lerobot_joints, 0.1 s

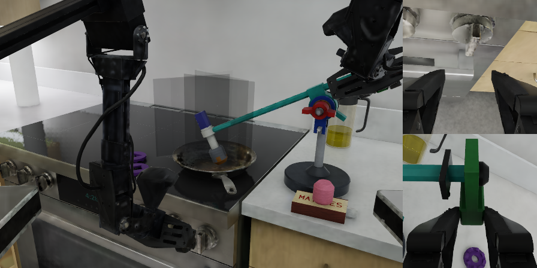R joints 16 11 54 59 -59 -50, 397 -341 258, 79 -53 -30, -37 -81 46, 22. L joints -34 69 26 5 -60 -9, 351 46 -69, 62 -49 -61, -51 -84 17, 44. Camera -290 7 397, 94 0 -33, 0 -100 0
{"right_j1.pos": 15.9, "right_j2.pos": 11.4, "right_j3.pos": 53.6, "right_j4.pos": 58.5, "right_j5.pos": -58.9, "right_j6.pos": -50.3, "right_grip.pos": 28, "left_j1.pos": -34.2, "left_j2.pos": 69.5, "left_j3.pos": 26.2, "left_j4.pos": 5.0, "left_j5.pos": -59.7, "left_j6.pos": -9.4, "left_grip.pos": 57}

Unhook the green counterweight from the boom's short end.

{"right_j1.pos": 13.8, "right_j2.pos": 10.0, "right_j3.pos": 54.4, "right_j4.pos": 58.2, "right_j5.pos": -58.8, "right_j6.pos": -50.4, "right_grip.pos": 11, "left_j1.pos": -34.2, "left_j2.pos": 69.5, "left_j3.pos": 26.2, "left_j4.pos": 5.0, "left_j5.pos": -59.7, "left_j6.pos": -9.4, "left_grip.pos": 57}
